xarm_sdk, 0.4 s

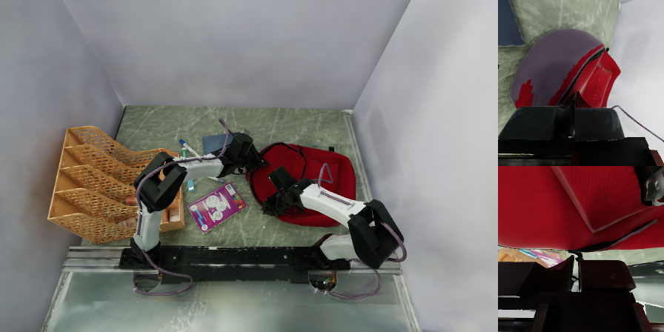R 175 -108 47, 19 25 -95, -79 -53 -30, 9. L 359 -113 89, 51 -64 -57, 8 -62 78, 0. Camera -185 -18 960, 52 -2 -85, 0 -100 3
right.set_servo_cartesian([175.4, -108.5, 46.5, -162.4, 5.6, -54.2])
right.set_gripper_position(88)
left.set_servo_cartesian([358.9, -113.1, 88.6, 126.2, -15.6, 27.5])
left.set_gripper_position(0)

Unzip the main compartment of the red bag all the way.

right.set_servo_cartesian([166.6, -148.6, 24.6, -166.6, 2.3, -54.9])
right.set_gripper_position(0)
left.set_servo_cartesian([356.0, -99.4, 62.1, 131.3, -14.7, 27.8])
